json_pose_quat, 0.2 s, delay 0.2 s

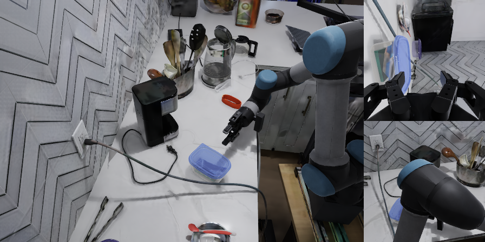R 461 -75 134, 50 86 -7, 4 6 100, 64. Camera 500 686 976, 12 -69 -71, -99 -17 -1
{"arm": {"position": [0.461, -0.075, 0.134], "rotation": [0.176, 0.195, 0.705, 0.659], "gripper": 0.064}}

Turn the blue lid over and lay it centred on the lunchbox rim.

{"arm": {"position": [0.457, -0.084, 0.176], "rotation": [0.179, 0.192, 0.707, 0.656], "gripper": 0.085}}
